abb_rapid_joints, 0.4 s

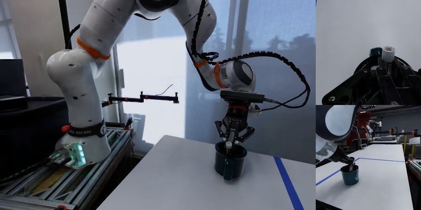R joints 15 35 4 -105 -37 99 -27, 510 21 110, -30 -69 -66, -92 40 0, 17. Camera 348 -484 400, -16 95 -28, 99 16 -1
MoveAbsJ [15.0,35.1,3.7,-104.6,-36.6,98.9,-27.4], vmax, fine, tool0;
g_MoveTo 17.2;

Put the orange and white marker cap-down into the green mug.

MoveAbsJ [14.8,35.1,3.7,-105.0,-36.6,100.9,-27.3], vmax, fine, tool0;
g_MoveTo 0.3;
